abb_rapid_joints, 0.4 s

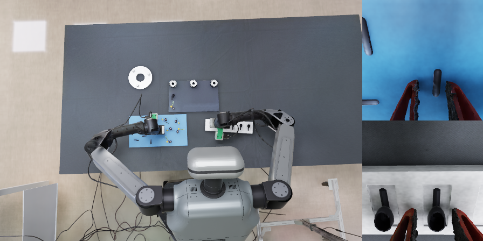R joints 14 154 -61 -29 -92 -79, 334 -102 30, 1 0 -100, 12 99 0, 27. L joints -12 131 -53 30 84 -79, 308 252 16, -1 1 -100, 0 -100 -1, 22. Camera 170 116 1482, 13 -1 -99, -4 -100 0
T_ROB_R: MoveAbsJ [13.8,154.0,-60.9,-29.1,-92.4,-79.0], vmax, fine, tool0;
T_ROB_R: g_MoveTo 27.5;
T_ROB_L: MoveAbsJ [-11.9,131.1,-53.3,30.4,84.3,-79.1], vmax, fine, tool0;
T_ROB_L: g_MoveTo 22.1;

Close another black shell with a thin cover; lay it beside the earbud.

T_ROB_R: g_MoveTo 21.5;
T_ROB_L: MoveAbsJ [-11.8,130.7,-53.2,30.8,83.6,-78.9], vmax, fine, tool0;
T_ROB_L: g_MoveTo 16.5;
